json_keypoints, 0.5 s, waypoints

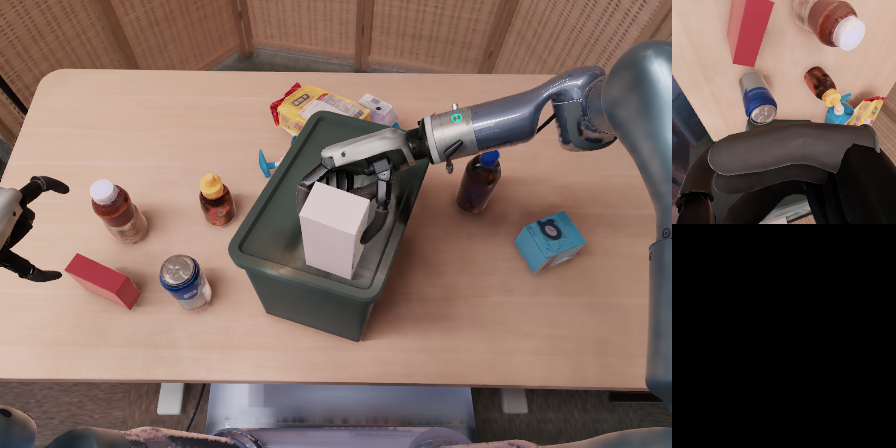R 289 3 328, -95 29 -12, 30 96 0, 62, tips -30 85 121, -46 139 133, -46 75 91, -54 66 71, -70 67 55. L 304 376 266, 32 -46 -83, 94 1 35, 100, tips -2 66 138, 8 157 138, 18 75 88, 38 80 89, 57 85 83. Camera -1 -4 860, 48 1 -87, 3 -100 0
{"right": {"points": [403.0, -31.8, 342.8, 277.1, -35.8, 327.9, 301.3, 42.5, 327.7], "thumb": [-30.5, 85.3, 121.0], "index": [-46.4, 139.4, 133.4], "middle": [-45.8, 75.0, 91.0], "ring": [-54.2, 66.4, 71.3], "little": [-69.8, 67.4, 55.1]}, "left": {"points": [266.1, 431.9, 364.8, 360.2, 377.0, 286.6, 247.8, 375.4, 244.5], "thumb": [-1.6, 66.4, 137.6], "index": [8.0, 156.9, 137.5], "middle": [18.3, 75.0, 87.8], "ring": [37.8, 79.6, 88.7], "little": [56.5, 84.9, 83.4]}}

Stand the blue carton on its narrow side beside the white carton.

{"right": {"points": [403.6, -32.8, 342.0, 275.2, -44.9, 326.7, 304.9, 50.3, 326.6], "thumb": [-31.7, 81.7, 123.7], "index": [-46.6, 143.7, 133.0]}}
